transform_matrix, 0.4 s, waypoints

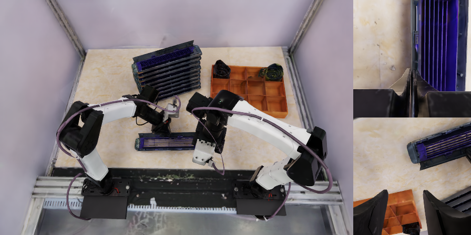R 154 -105 184, -9 13 -99, 28 95 10, 50. L 230 54 48, -18 -74 -65, -96 0 27, 4. Camera -184 -40 956, 48 6 -88, 3 -100 -6
right matrix: -0.954 0.284 -0.094 0.154 0.272 0.954 0.127 -0.105 0.125 0.096 -0.987 0.184; gripper: 0.050
left matrix: 0.200 -0.964 -0.177 0.230 -0.675 -0.004 -0.738 0.054 0.711 0.267 -0.651 0.048; gripper: 0.004

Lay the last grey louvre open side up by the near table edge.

right matrix: -0.954 0.284 -0.092 0.154 0.272 0.954 0.127 -0.105 0.124 0.096 -0.988 0.184
left matrix: 0.200 -0.966 -0.166 0.189 -0.680 -0.015 -0.733 0.029 0.705 0.259 -0.660 0.041; gripper: 0.000
